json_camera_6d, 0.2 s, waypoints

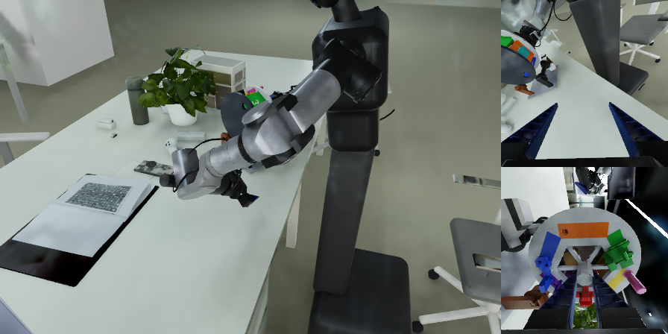R 39 -230 1546, -73 36 -57, 1 -84 -54, 28. L -7 55 1191, 58 9 81, 51 73 -45, 102. Camera 834, 0 -84 -54
{"right": {"position": [0.039, -0.230, 1.546], "rotation": [0.678, 0.400, -0.617, 0.008, -0.843, -0.538], "gripper": 0.028}, "left": {"position": [-0.007, 0.055, 1.191], "rotation": [0.635, -0.676, -0.375, 0.515, 0.732, -0.447], "gripper": 0.102}}

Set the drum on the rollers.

{"right": {"position": [0.039, -0.226, 1.549], "rotation": [0.679, 0.400, -0.615, 0.007, -0.841, -0.540], "gripper": 0.013}, "left": {"position": [-0.008, 0.055, 1.191], "rotation": [0.635, -0.676, -0.374, 0.515, 0.732, -0.447], "gripper": 0.103}}
